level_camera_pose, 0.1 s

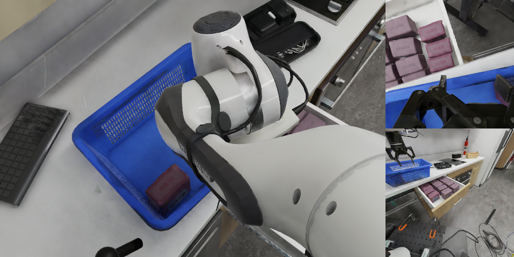R 60 696 321, 13 98 -17, -84 2 -54, 74. Camera 851, -4 87 50, 100 4 0
R515674330513598483416502446074

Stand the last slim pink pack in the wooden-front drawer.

R499673333512595471401509488074
